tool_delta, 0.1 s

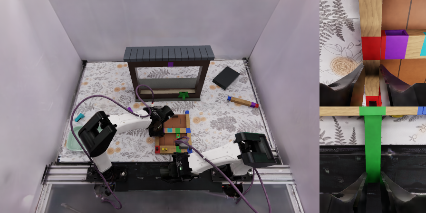R 76 922 206, -1 88 48, 100 1 -1, 18. L -35 922 374, 3 97 26, 100 -3 -1, 20. Camera 949, -2 86 51, 100 2 0

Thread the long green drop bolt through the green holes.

R512499506500502498482 L495488504505498502480
